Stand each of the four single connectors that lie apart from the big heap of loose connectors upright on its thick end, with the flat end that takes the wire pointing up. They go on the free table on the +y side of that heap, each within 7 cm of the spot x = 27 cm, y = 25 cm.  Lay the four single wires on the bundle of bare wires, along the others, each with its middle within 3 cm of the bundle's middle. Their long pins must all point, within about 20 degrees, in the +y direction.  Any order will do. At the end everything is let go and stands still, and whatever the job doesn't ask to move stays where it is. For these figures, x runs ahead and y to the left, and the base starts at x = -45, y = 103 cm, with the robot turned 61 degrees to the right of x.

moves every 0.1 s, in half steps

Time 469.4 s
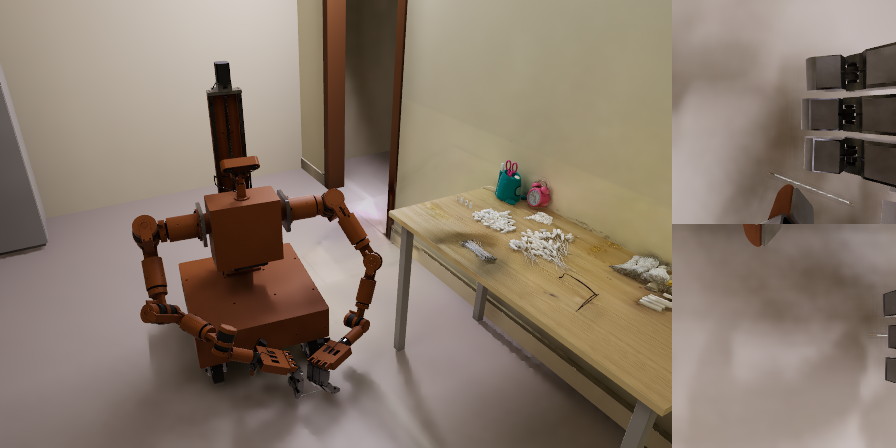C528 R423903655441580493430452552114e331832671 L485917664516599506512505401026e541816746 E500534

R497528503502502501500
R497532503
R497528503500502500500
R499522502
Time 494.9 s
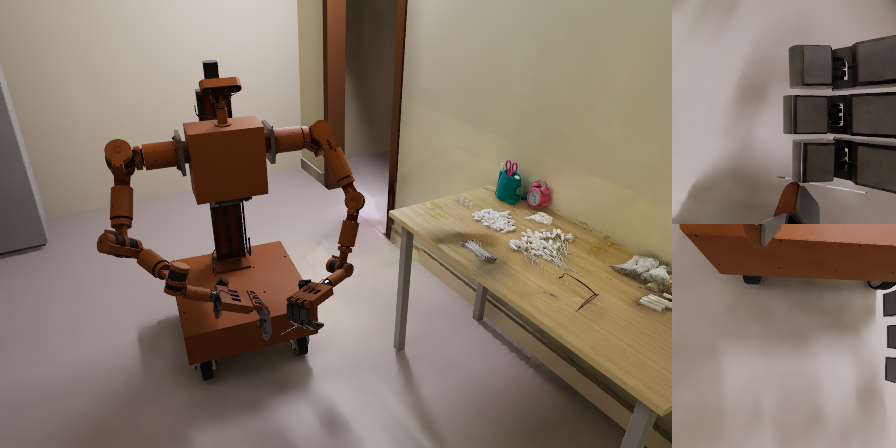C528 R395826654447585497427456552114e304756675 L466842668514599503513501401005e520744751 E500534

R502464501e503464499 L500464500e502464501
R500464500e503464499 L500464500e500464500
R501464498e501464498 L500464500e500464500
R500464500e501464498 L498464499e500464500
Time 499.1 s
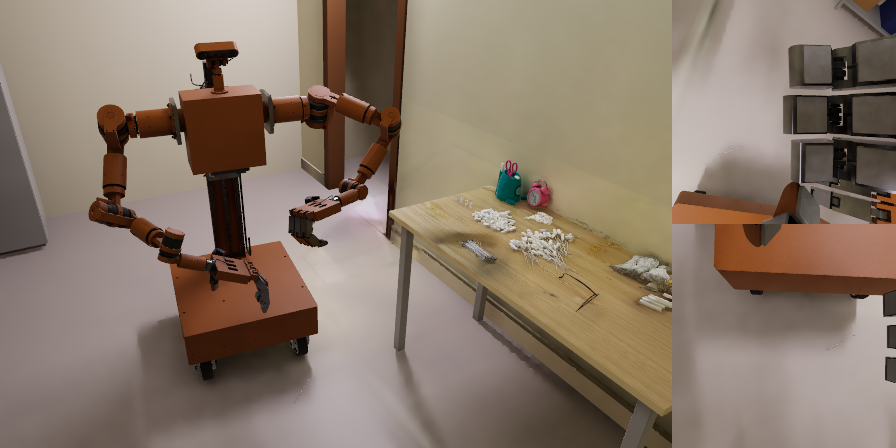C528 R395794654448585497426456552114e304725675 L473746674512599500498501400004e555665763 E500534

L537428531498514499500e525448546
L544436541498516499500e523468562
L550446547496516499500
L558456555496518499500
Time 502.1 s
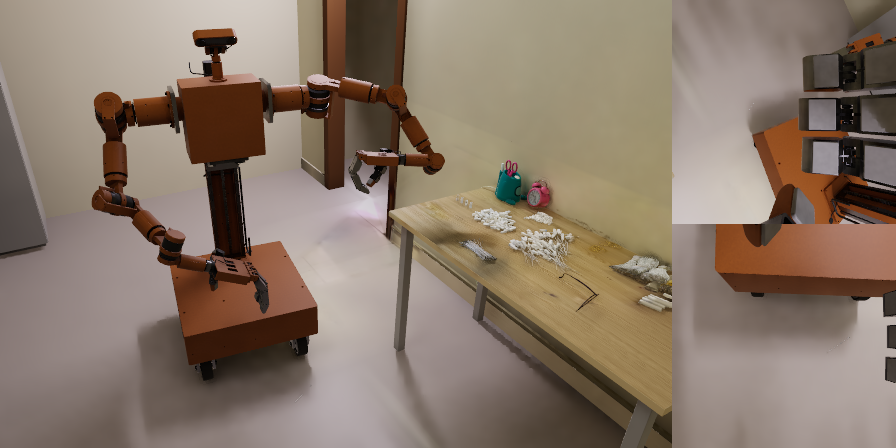C528 R395794655447585498427455552114e309713676 L528722735504600493437497422023e561644776 E500534

L434512415499472497500
L428512408501470498500
L426512403499470497500
L425512405501470496500
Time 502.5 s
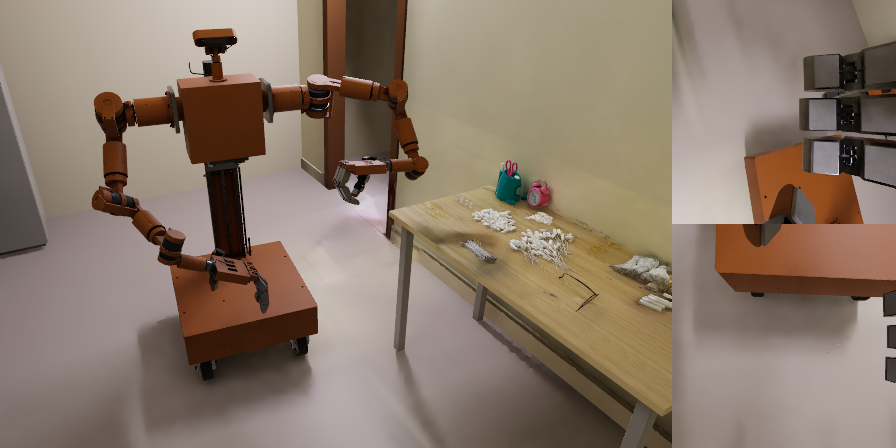C528 R395794655447585498427455551114e309713676 L513725716508600494455498411024e561645780 E500534

L424512404501468496500
L424512404501468498500
L427516407503470499500
L428520410503470497500
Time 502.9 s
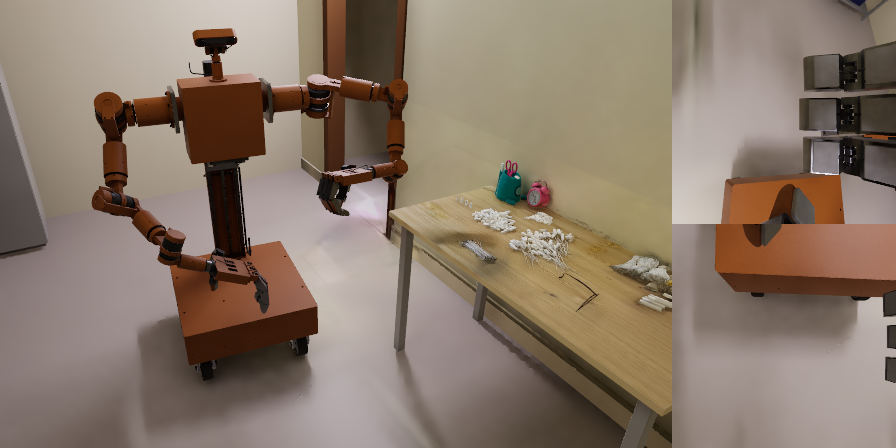C528 R395794655447585498427455551114e309713676 L498727695511599496477498403024e560647779 E500534

L432532422503472497500
L441542430503476499500e488556480
L446554440503478499500e484570481
L451564449503480499500
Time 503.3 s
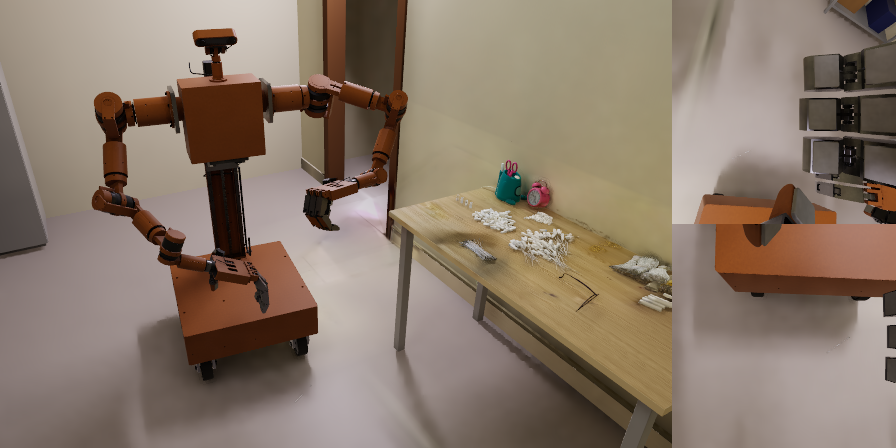C528 R395794655447585498427455551114e309713676 L486736679514599498495499400024e558658774 E500534

L459578463504482501500
L463588468502484501500
L471600480502488501500
L477610487504490501500
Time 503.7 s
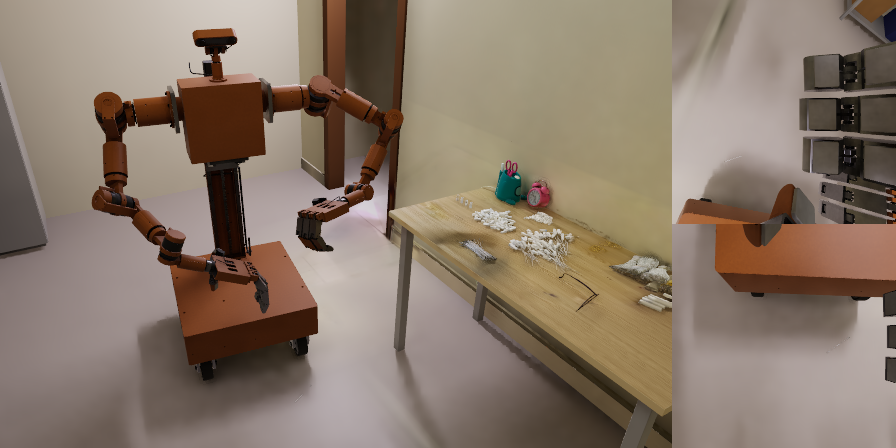C528 R395794655447585498427455551114e309713676 L479755673514599500505500400024e551674769 E500534

L483618493502490501500
L484622498502492501500
L487618501502494501500
L487610501500494500500
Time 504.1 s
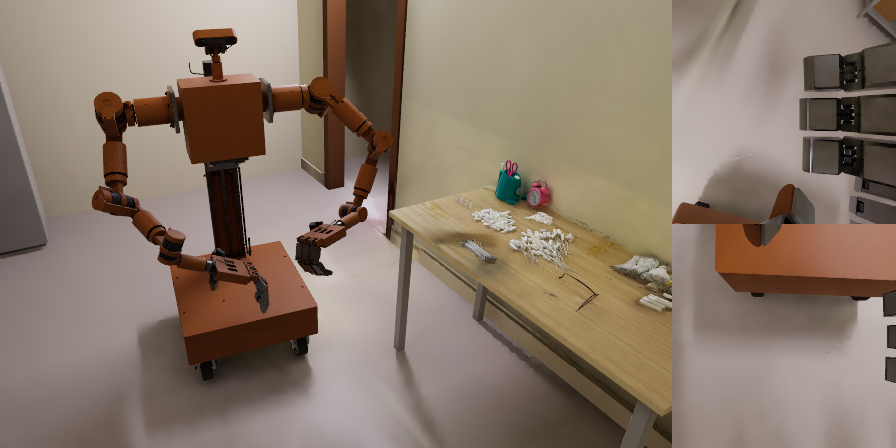C528 R395794655447585498427455551114e309713676 L478780672514599502511501401024e540689764 E500534

L489586500
L489572500500496500500e446542475
L492546499
L494526500
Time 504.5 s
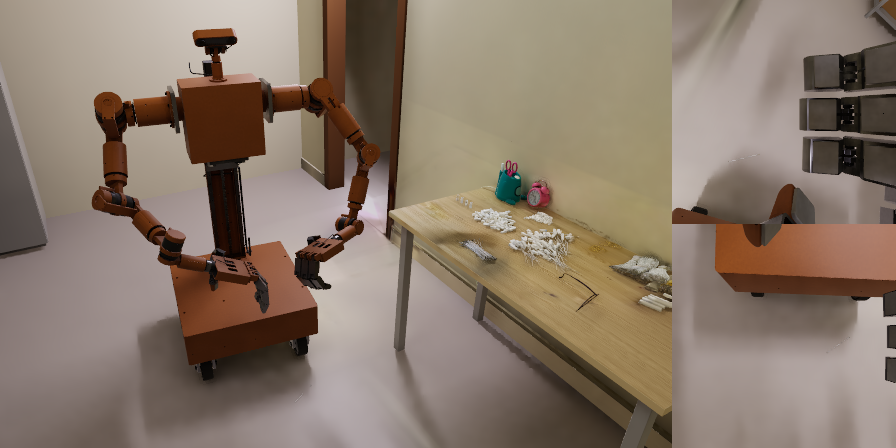C528 R395794655447585498427455551114e309713676 L476794672514599502513500401024e530698760 E500534

L498512499
L498504499
hold
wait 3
R512494502501506503500 L511498504500496500500
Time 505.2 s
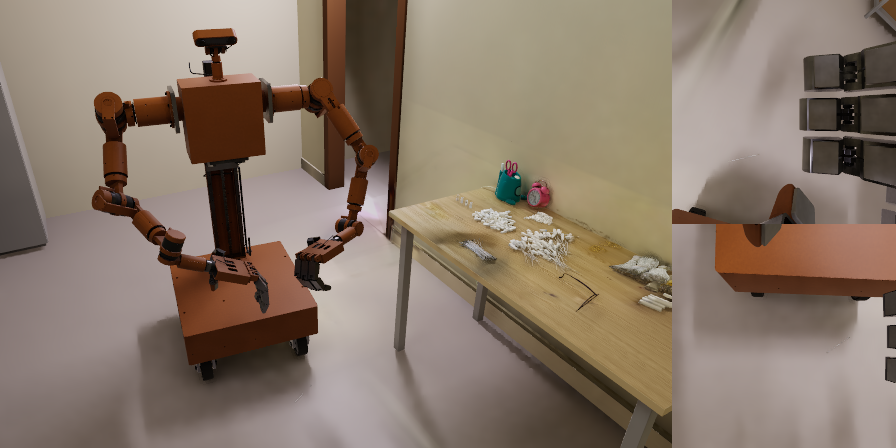C528 R395794655447584498427455552114e309714677 L476795672514599502514500401024e529699760 E500534

R524488505501514503500 L522494509500492500500
R546478509499522504500 L541494516502486501500
R559474514498528506500 L552492520502482501500
R566472513496530505500 L556492522500480500500
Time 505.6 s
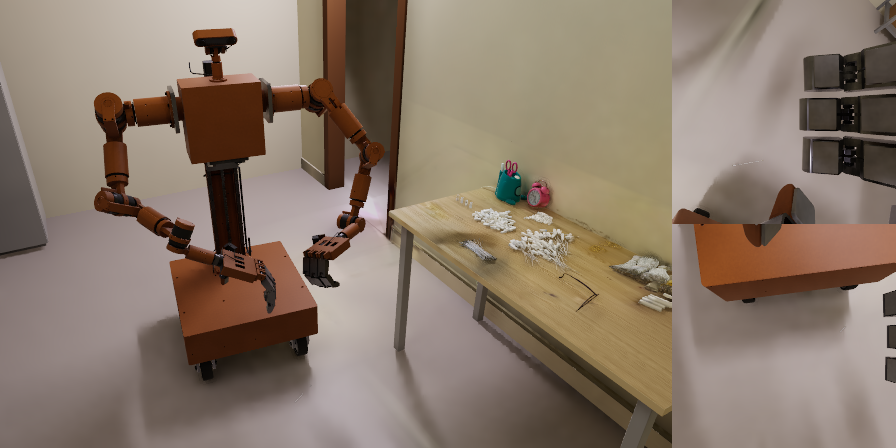C528 R405789656444583508440453564114e309716681 L484793674514599503524500403024e534697766 E500534

R565472514499530504500 L554492521500482500500
R565472514499530504500 L552492520502482501500
R563472514496530505500 L552490520502482501500
R560474512496528505500 L537494514500486500500
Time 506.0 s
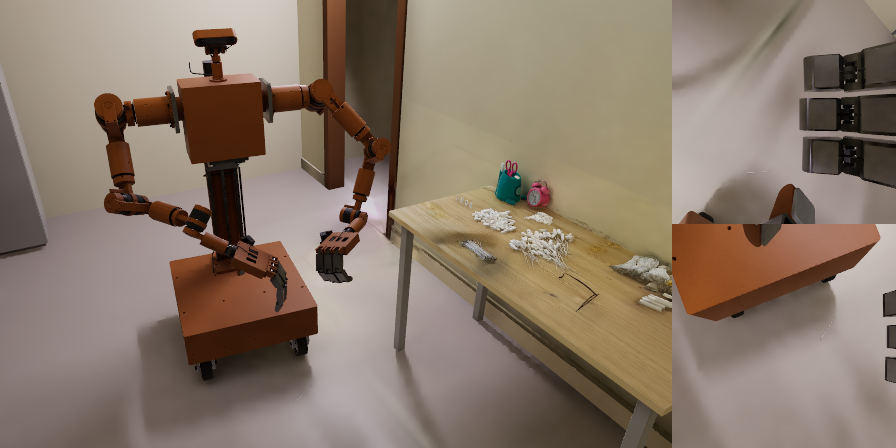C528 R419783659445581521458451576114e315718688 L495791678513599505536500407024e539695773 E500534

R560474512496526505500 L526496510500492500500
R544480508499518504500 L510498506
R528486504499512504500
R515492506499506502500
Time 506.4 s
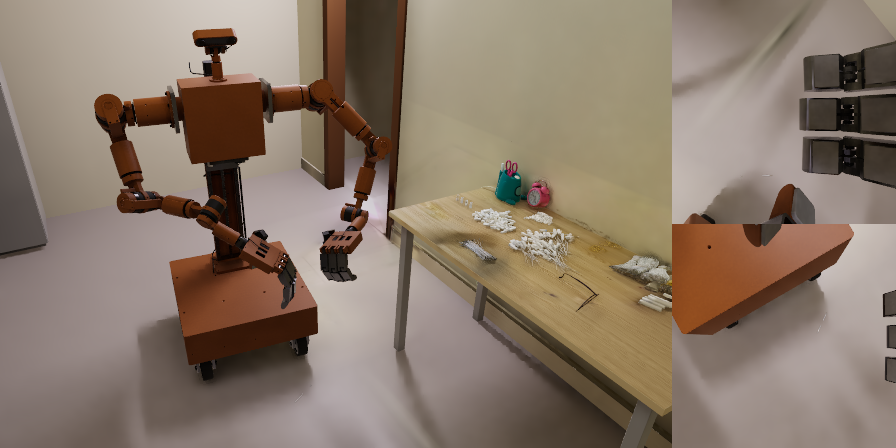C528 R427779661446580527468451581114e322717695 L497791679513599506538500408024e540695775 E500534

hold
hold
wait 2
R500514500e498514499 L500514500e499514502
R500528500e498528499 L500528500e499528502
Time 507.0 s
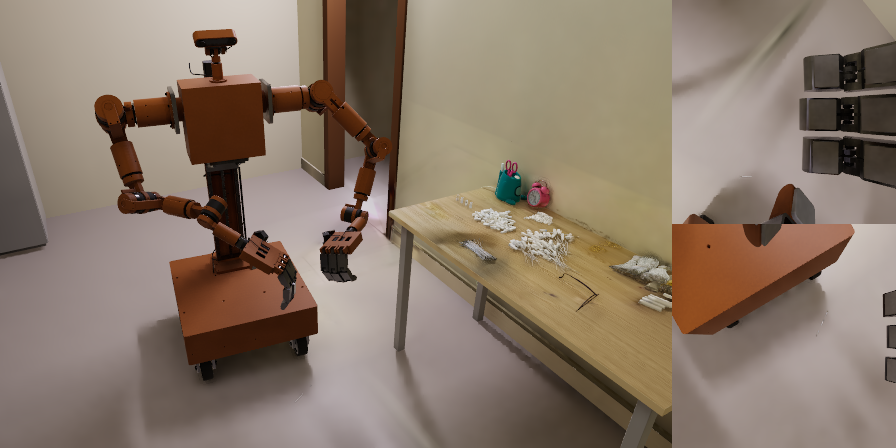C528 R427780661446580527469452582114e322719695 L497792679513599505538500408024e540696775 E500534

R500536500e499536502 L500536500e500536500
R500536500e499536502 L500536500e500536500
R500536500e498536499 L500536500e500536500
R500536500e498536499 L500536500e500536500
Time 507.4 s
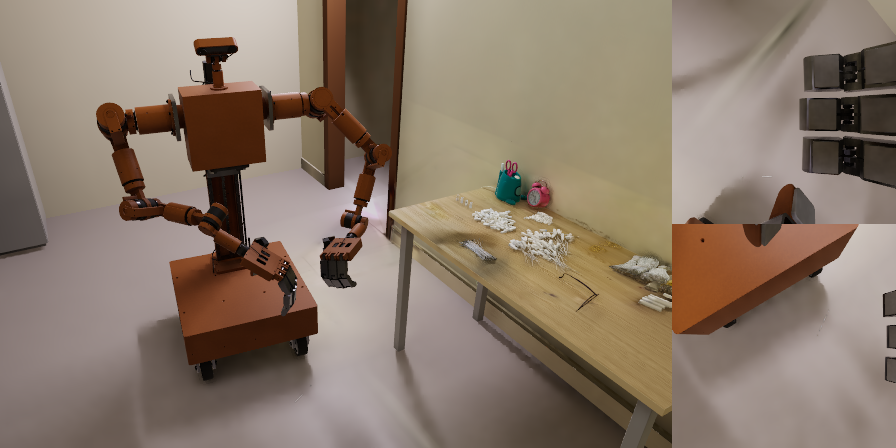C528 R427788661446580527469451582114e322726695 L497799679513599505538500408024e540703775 E500534

R500536500e499536502 L500536500e500536500
R500536500e499536502 L500536500e500536500
R500536500e499536502 L500536500e500534500
R500536500e497536501 L500536500e500536500
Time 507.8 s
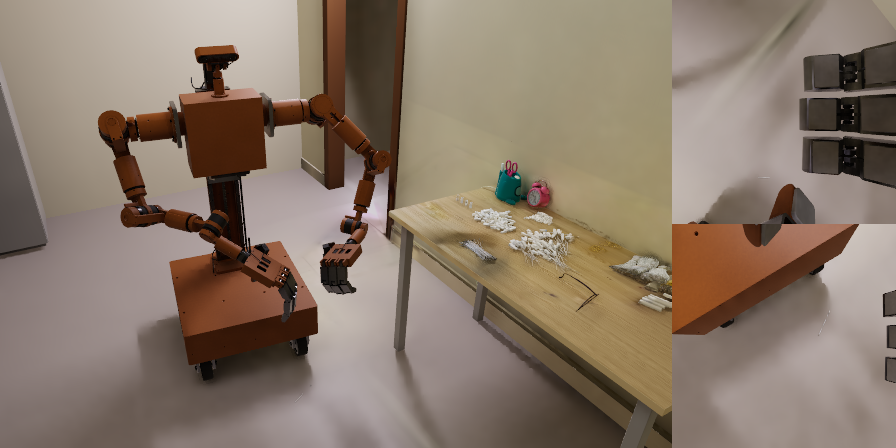C528 R427795661446580527469451582114e322734695 L497807679513599505538500408024e540711775 E500534

R500536500e498536499 L500536500e500536500
R500536500e497536501 L500536500e500534500
R500536500e499536502 L500536500e500534500
R500536500e499536502 L500536500e500536500
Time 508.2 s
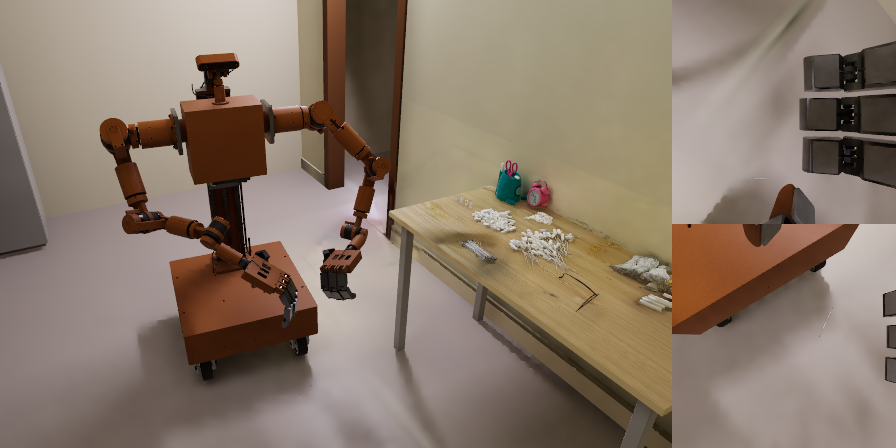C528 R427802661446580527469451582114e322740695 L497813679513599505538500408024e540717775 E500534

R500536500e499536502 L502536501e500536500
R500536500e498536499 L500536500e500534500
R500536500e498536499 L500536500e500536500
R500536500e499536502 L500534500e500536500
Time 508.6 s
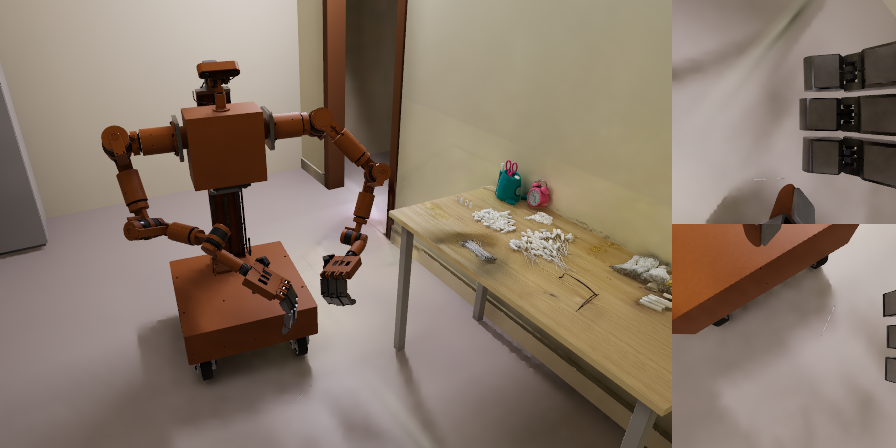C528 R427809661446580527469451582114e322747695 L497820679513599506538500407024e540724775 E500534

R500536500e499536502 L500536500e500536500
R500536500e497536501 L500536500e500536500
R500536500e497536501 L501536498e500536500
R500536500e499536502 L501536498e500536500
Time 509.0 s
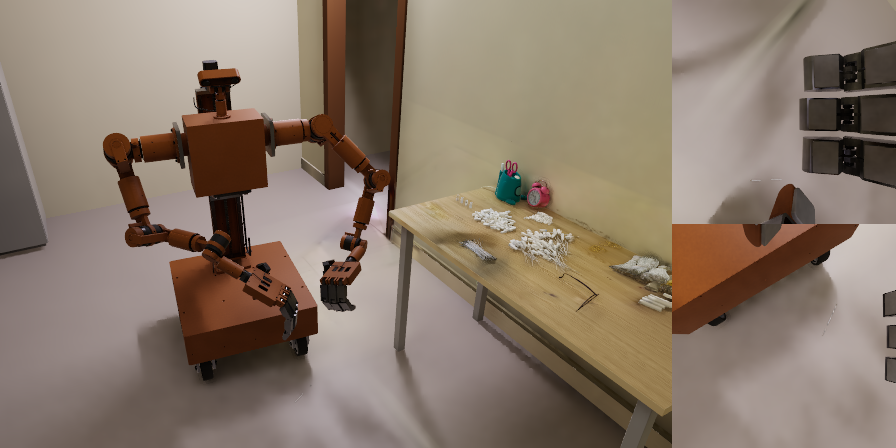C528 R427816661446580527469451582114e322754695 L497827679513599506538500407024e540731775 E500534

R500536500e497536501 L500536500e500536500
R500536500e497536501 L500536500e500534500
R500536500e497536501 L502536501e500534500
R500536500e497536501 L502536501e500536500
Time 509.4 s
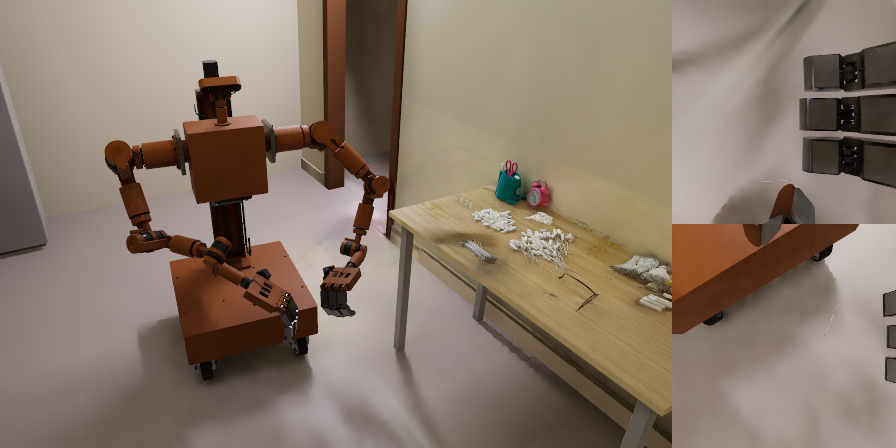C528 R427823661446580527469451582114e322761695 L497834679513599506538500407024e540738775 E500534

R500536500e499536502 L500536500e500536500
R500536500e499536502 L500536500e500536500
R500536500e497536501 L500536500e500536500
R500536500e497536501 L500536500e500536500
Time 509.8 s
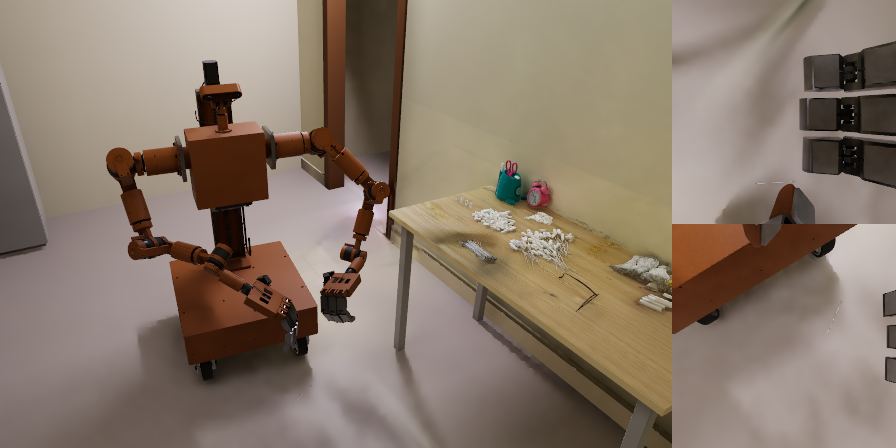C528 R427830661446580527469451582114e322768695 L497841679513599506538500407024e540745775 E500534

R500536500e497536501 L500536500e500536500
R500534500e497536501 L500536500e500536500
R500536500e497536501 L500536500e500536500
R500536500e499536502 L500536500e500536500
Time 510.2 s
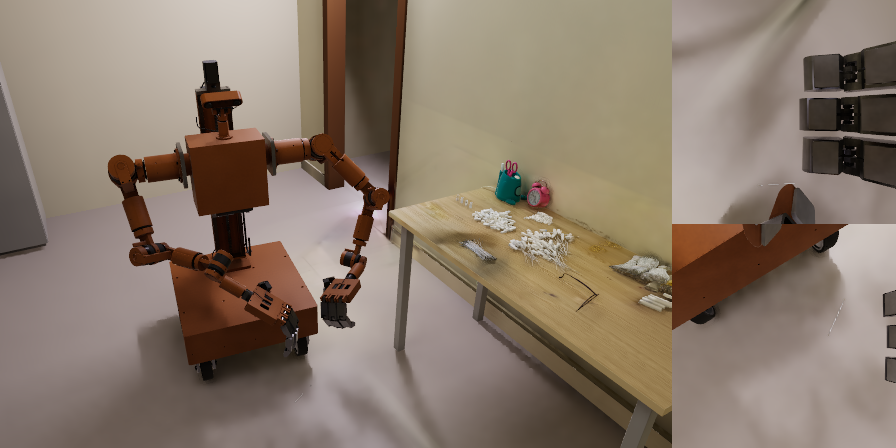C528 R427837661446580527469451582114e322775695 L497848679513599506538500407024e540752775 E500534

R500536500e499536502 L500536500e500536500
R500536500e497536501 L500536500e500536500
R500536500e497536501 L500536500e500536500
R500536500e497536501 L500536500e500536500
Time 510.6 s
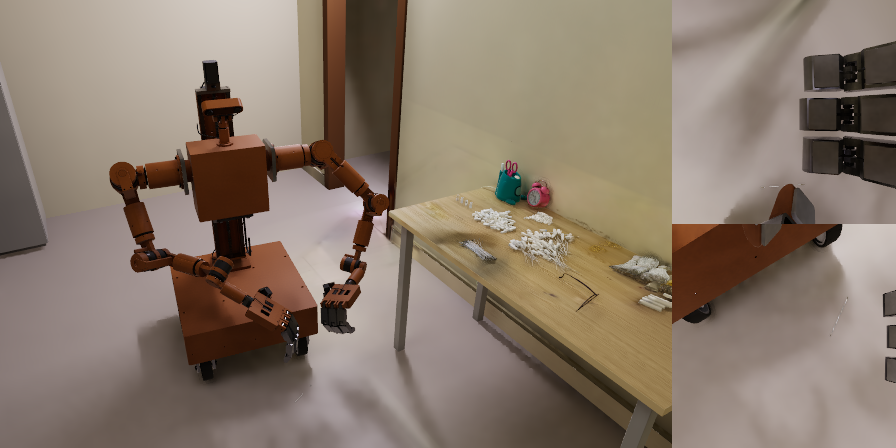C528 R427844661446580527469451582114e322782695 L497855679513599506538500407024e540759775 E500534

R500536500e497536501 L500536500e500536500
R500536500e499536502 L500536500e500536500
R500536500e499536502 L500536500e500536500
R499536502e497536501 L500534500e500534500
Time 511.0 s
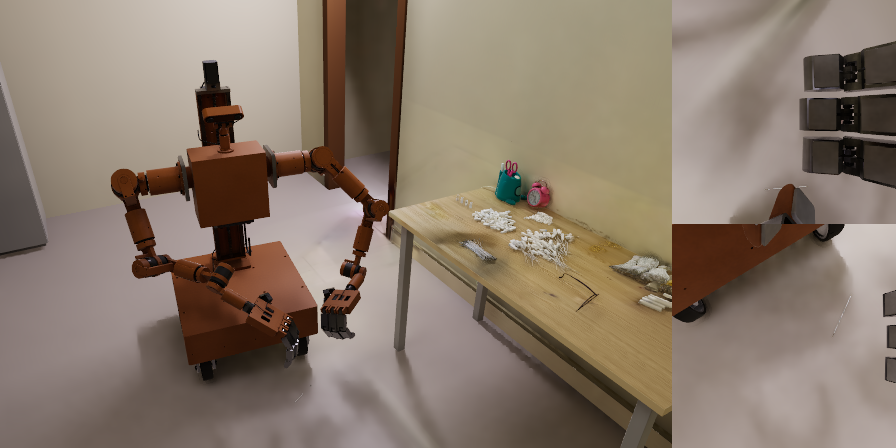C528 R427851661446580527469451582114e322789695 L497862679513599506538500407024e540766775 E500534

R500536500e497536501 L500534500e500534500
R500536500e500536500 L501536498e500536500
R500536500e499536502 L500536500e500536500
R500536500e499536502 L500536500e500536500
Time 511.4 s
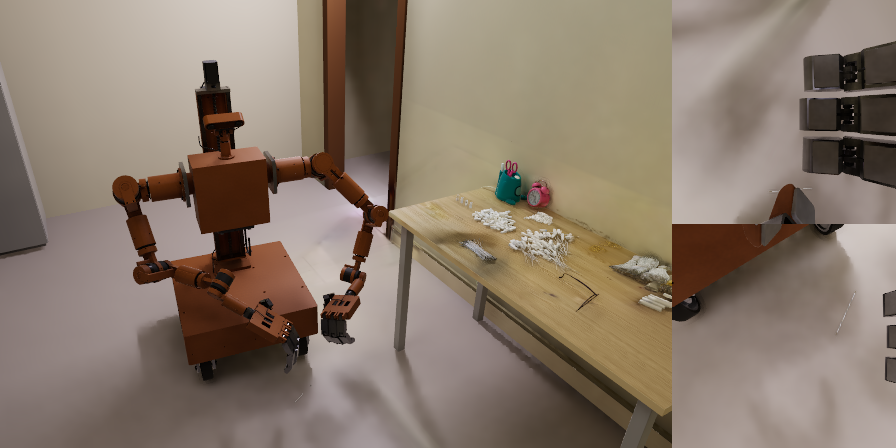C528 R427858661446580527469451582114e322796695 L497869679513599506538500407024e540773775 E500534

R500536500e498536499 L500536500e500536500
R500536500e498536499 L500536500e500536500
R500536500e499536502 L500536500e500536500
R500536500e499536502 L500536500e500536500
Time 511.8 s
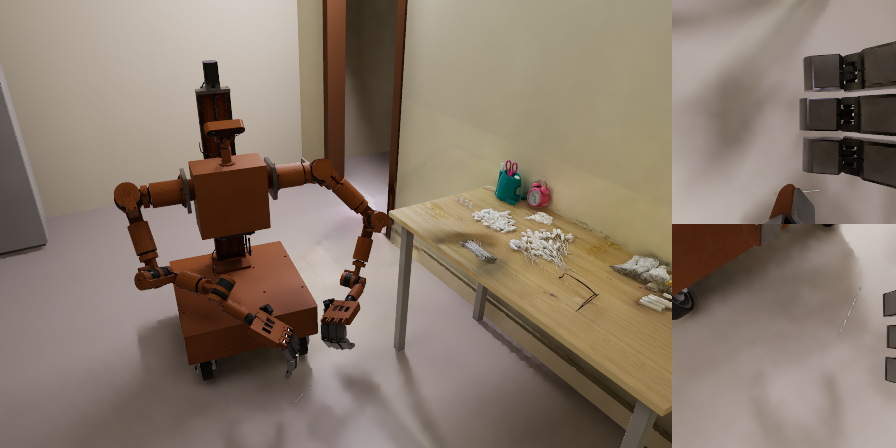C528 R427865661446580527469451582114e322803695 L497876679513599506538500407024e540780775 E500534

R500536500e498536499 L500536500e500536500
R500534500e498536499 L500536500e500536500
R500536500e499536502 L500536500e500536500
R500536500e499536502 L500536500e500536500
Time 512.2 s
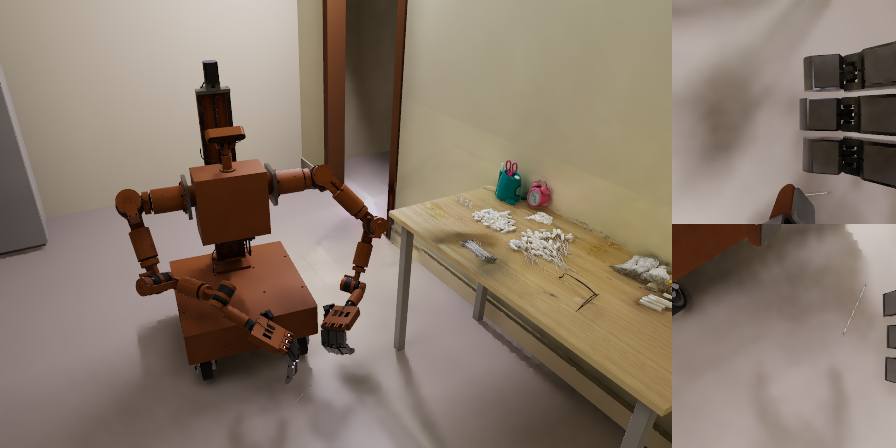C528 R427872661446580527469451582114e322810695 L497883679513599506538500407024e540787775 E500534

R499536502e499536502 L500536500e500536500
R500524500e497524501 L500524500e500524500
R500512500e500510500 L500512500e500512500
R500506500e500506500 L500506500e500506500
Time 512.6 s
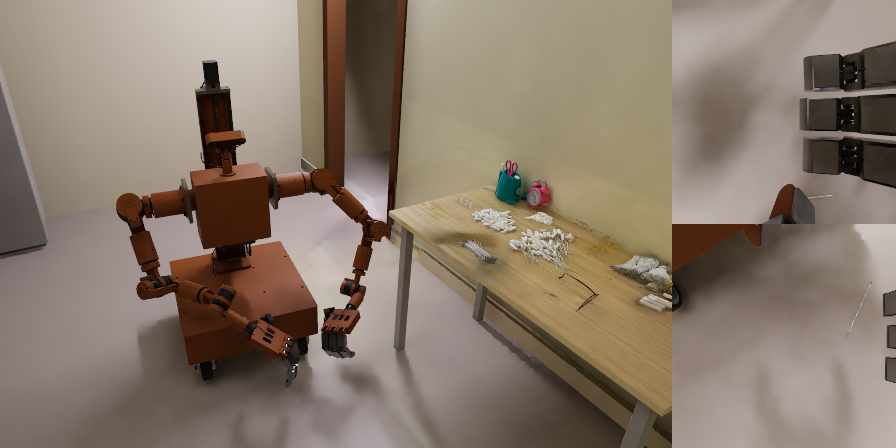C528 R427876661446580527469451582114e322814695 L497887679513599506538501408024e540791775 E500534

R500506500e498508499 L502506501e502506501
R500506500e498510499 L500506500e504506501
R500506500e499512502 L500506500e504506501
R500506500e499510502 L500506500e502506501
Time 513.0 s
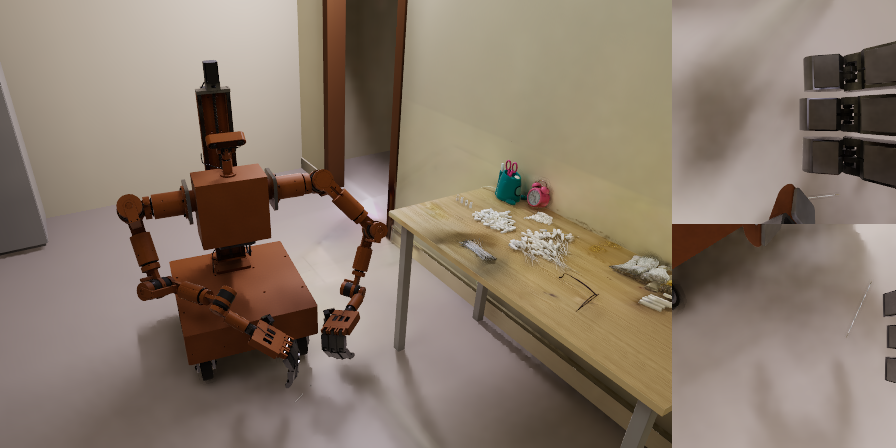C528 R427877661446580527469451581114e322815695 L497889679512599506538501408024e539793775 E500534

R500504500e499506502 L500506500e502504501
R500506500e500508500 L500506500e502506501
R500506500e498510499 L502506501e504506501
R500506500e498512499 L500506500e506506500
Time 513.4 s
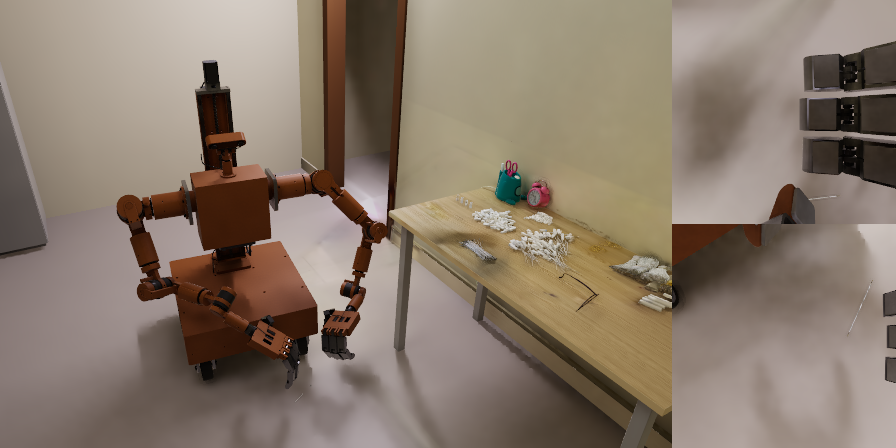C528 R427878661446580527469451581114e322815695 L497890679513599506538501408024e539793775 E500534

R500508500e499510502 L500506500e502506501
R500506500e499508502 L500506500e502506501
R502504501e499510502 L500506500e502506501
R500506500e499512502 L500506500e504506501
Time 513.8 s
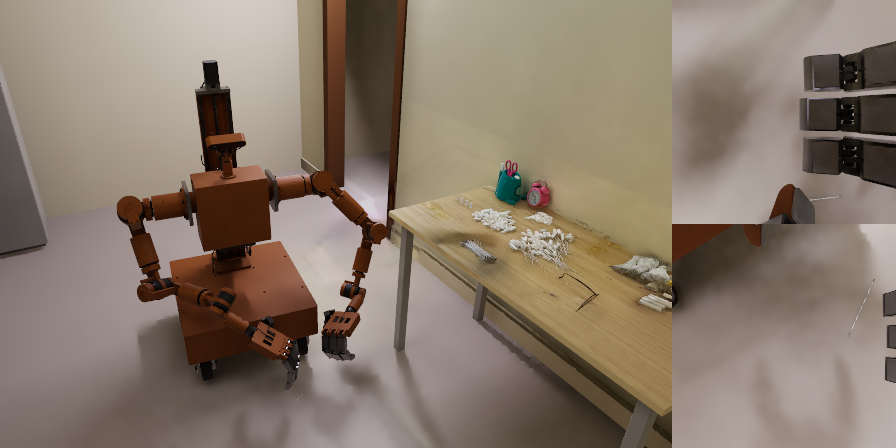C528 R427879661446580527469451582114e322817695 L497891680512599506538501408024e539795775 E500534

R498506499e497508501 L502504501e502504501
Re498504499 Le502500501
Re498502499 Le500502500
Re500502500 Le500502500
Re499502502 Le500502500
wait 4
R502516501e499516502 L498516499e499516502
R500530500e499530502 L500530500e499530502
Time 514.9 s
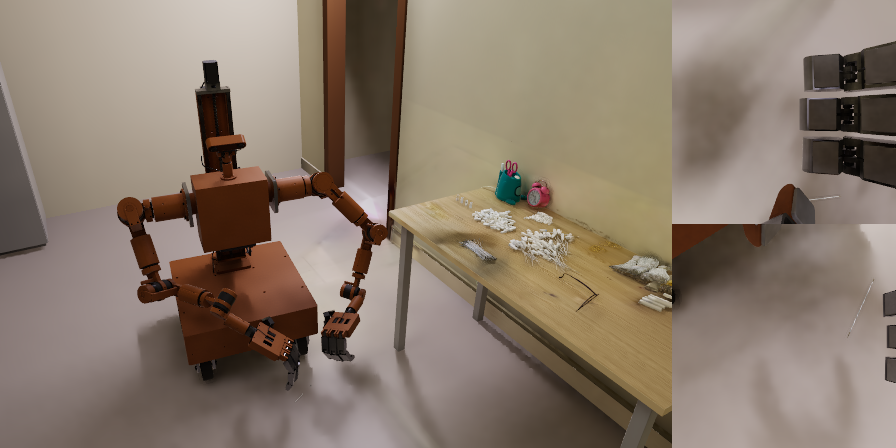C528 R427881661446580527469451582114e322819695 L497892679512599506538500408024e539796776 E500534

R500536500e497536501 L500536500e500536500
R500536500e498536499 L500536500e500536500
R500536500e499536502 L500536500e500536500
R500536500e499536502 L500536500e500536500
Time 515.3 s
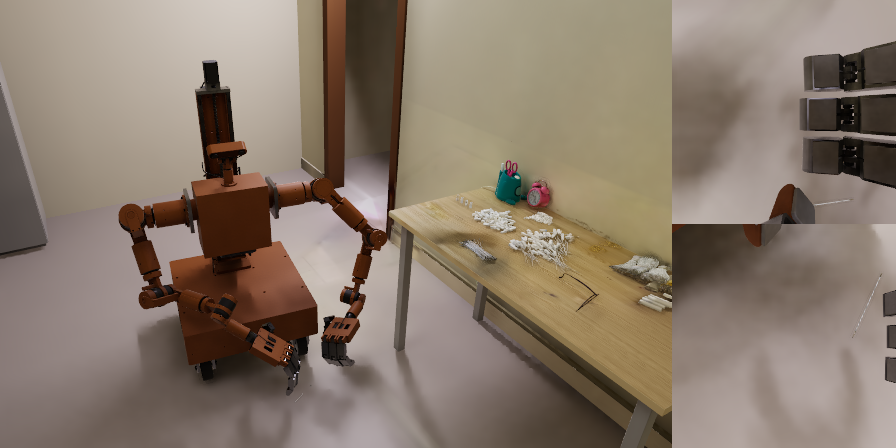C528 R427888661446580527469451582114e322826695 L497899679513599506538500408024e539804776 E500534

R499536502e497536501 L500536500e500536500
R500536500e498536499 L500536500e500536500
R500536500e500536500 L500536500e500536500
R500536500e499536502 L500536500e500536500
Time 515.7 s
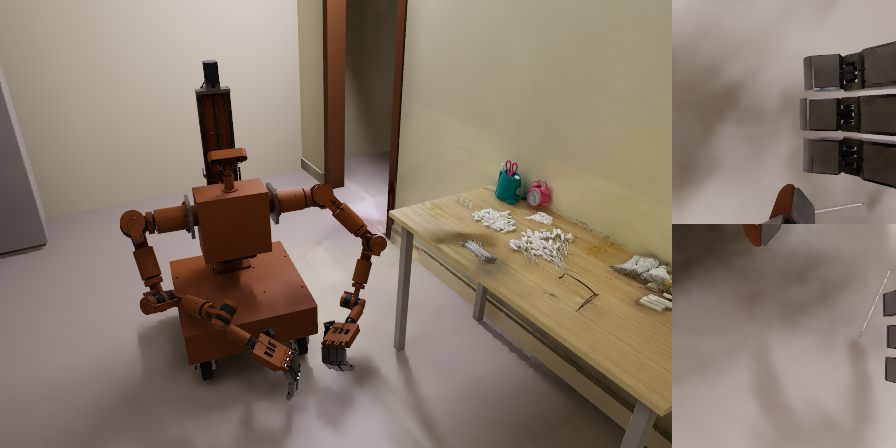C528 R427895661446580527469451582114e322832695 L497906679513599506538500408024e539810776 E500534

R500524500e499524502 L500524500e500524500
R500512500e500512500 L501512498e500512500
R500504500e500506500 L500506500e500506500
R500504500e500508500 L500504500e502506501
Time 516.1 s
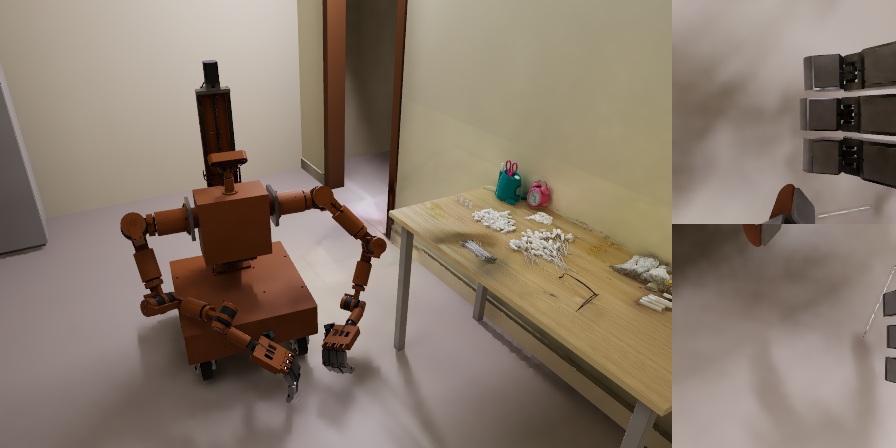C528 R427897661446580527469451582114e322835695 L497909679513599506538501408024e539813776 E500534

R500506500e500510500 L498504499e504506500
R500506500e500512500 L498506499e504506500
R500508500e500510500 L500508500e502508501
R500506500e500506500 L500506500e502506501
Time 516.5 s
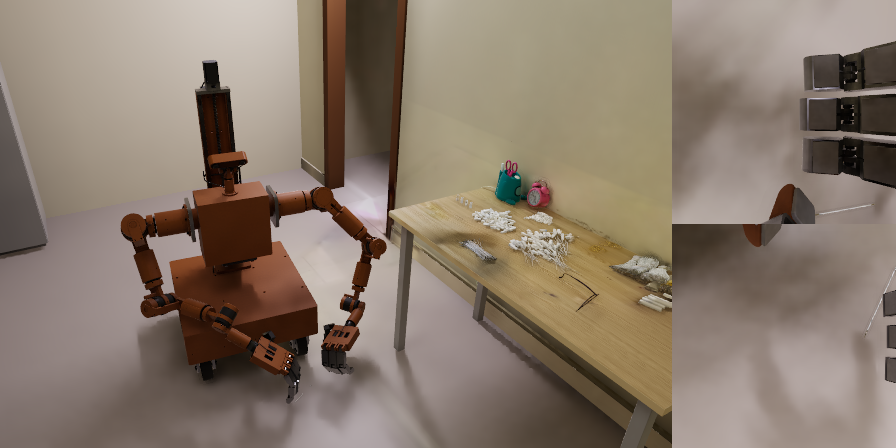C528 R427898661446580527469451582114e322836695 L497910680512599506538501408024e539814776 E500534

R500506500e500508500 L500506500e502506501
R500506500e500510500 L500504500e504506500
R500504500e500512500 L500504500e506506500
R500506500e500510500 L498506499e502508501
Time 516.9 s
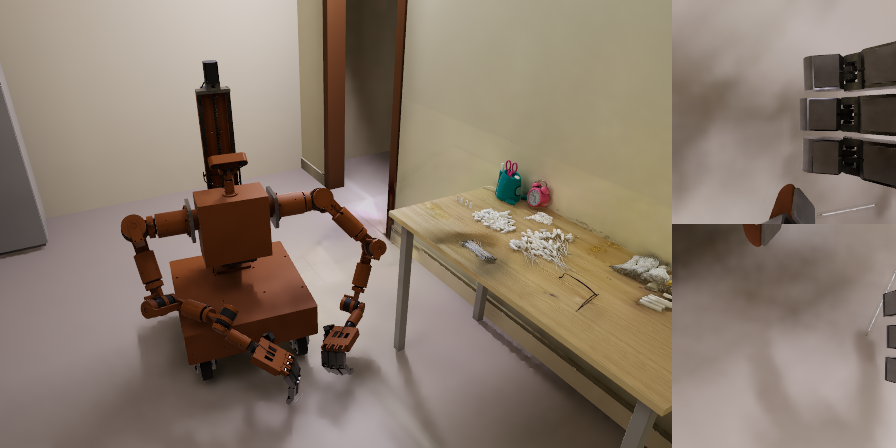C528 R427899661446580527469451582114e322837695 L496911680512599506538501407024e539815776 E500534

R500506500e500508500 L500506500e500506500
R500506500e500510500 L498506499e502506501
R500506500e500512500 L500506500e504508500
R502508501e500510500 L500506500e502508501
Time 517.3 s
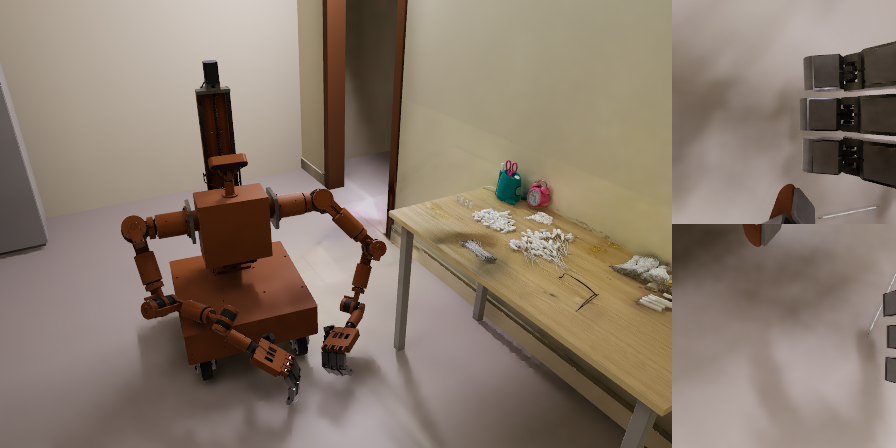C528 R427900661446580527469451582114e322838695 L497912680512599506538501408024e539816776 E500534

R501506498e500508500 L500506500e502506501
R500504500e499510502 L500506500e502506501
Re499510502 Le504504500
Re498506499 Le502502501
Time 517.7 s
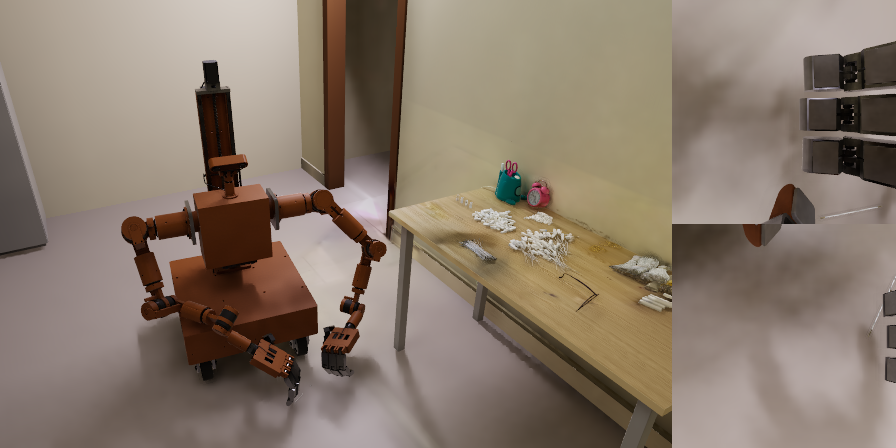C528 R427901661446580527469451582114e323839695 L497913680512599506538501407024e539817776 E500534

Re498500499 Le500502500
Re500500500 Le500500500
Re499500502 Le500500500
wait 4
R506508502500502504500
R509516505501504509500
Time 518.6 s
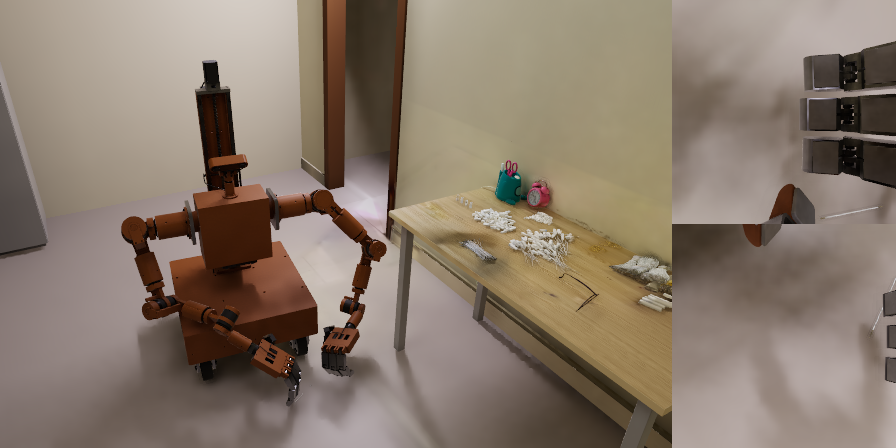C528 R427902662445578528471450582114e324838696 L497913680512599506538501407024e539817776 E500534

R513524509501504513500
R517528513502506516500
R515520510502504511500
R511514504499502508500
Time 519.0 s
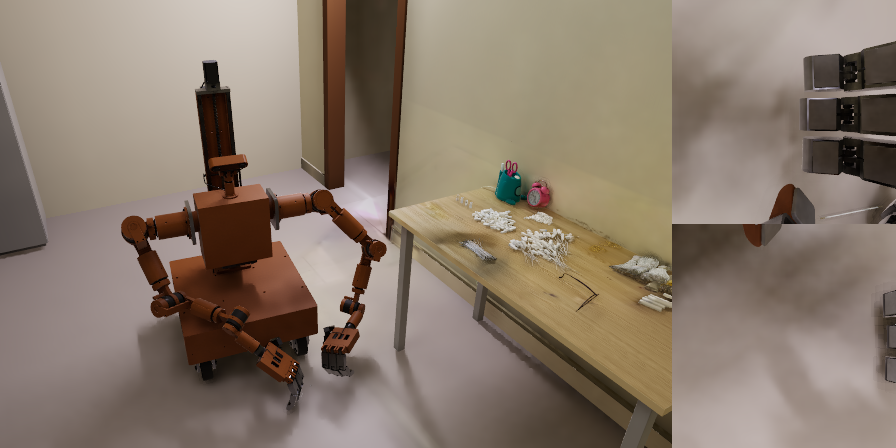C528 R430908665438572532479446581114e332835698 L497913680512599506538501407024e539817776 E500534

R506512502e523492513
R502512501e515496512
R502510501
R502510501
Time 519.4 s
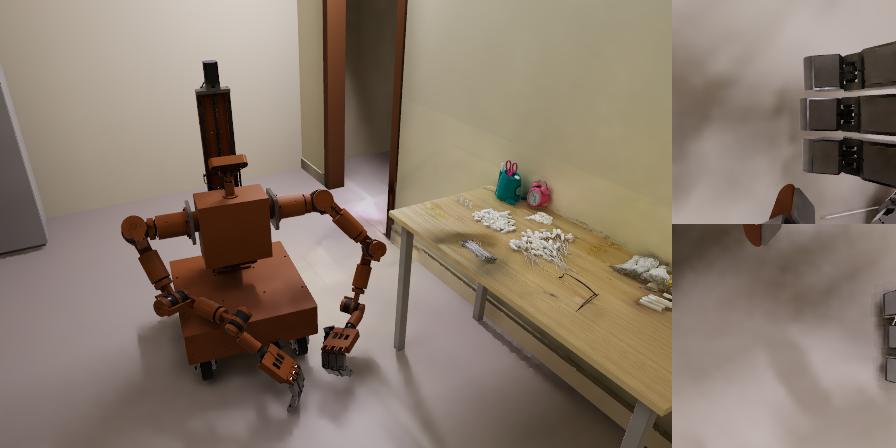C528 R430909664438572531480447582114e334834699 L497913680512599506538501407024e539817776 E500534

R500510500
R500510500
R494506498502496501500
R490502494502490501500
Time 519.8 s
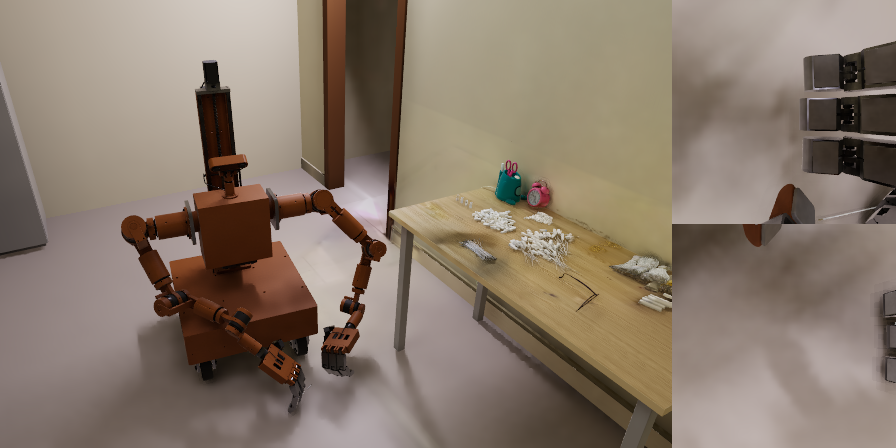C528 R431910664437572530477447581114e335834698 L497913680512599506538501407024e539817776 E500534

R486500492500486500500
R482502491500484500500
R483502489502484501500
R482502491502484501500
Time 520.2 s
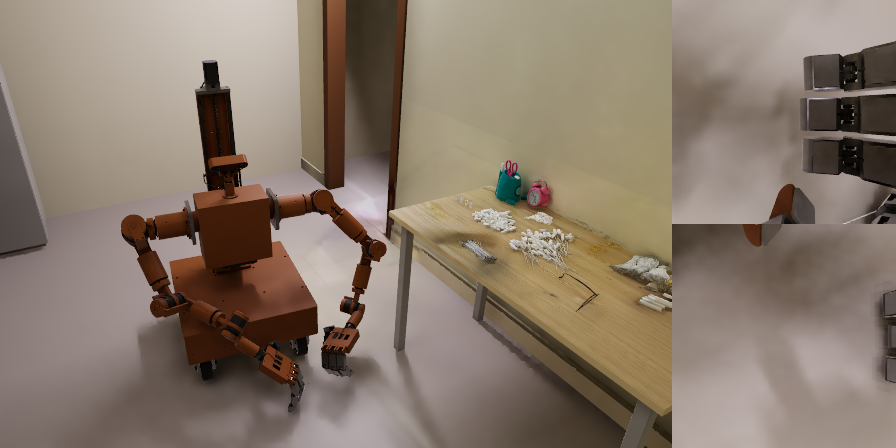C528 R427910662434572522468447578114e333833692 L497913680512599506538501407024e539817776 E500534

R483502489500484500500e485496462
R483502489500484500500e485494460
R483500487502484501500
R483500487502484501500
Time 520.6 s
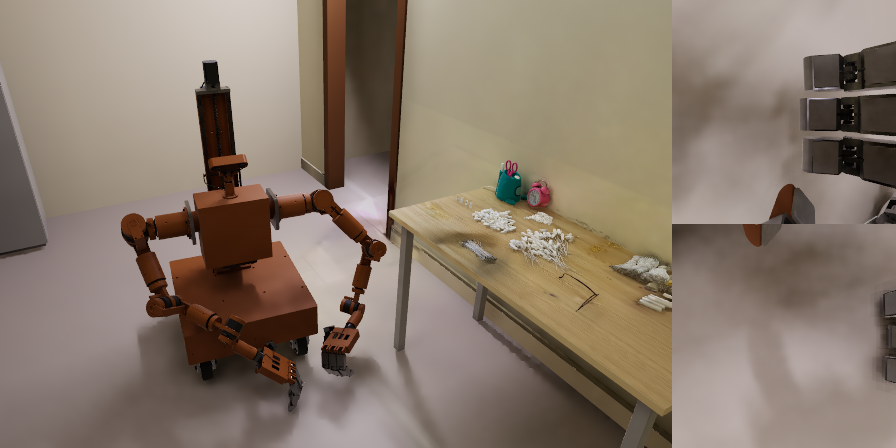C528 R424910659432572514458446573114e331831685 L497913680512599506538501407024e539817776 E500534

R488498487501484498500
R487500489500484500500
R487502489502484501500
R487502489502482501500
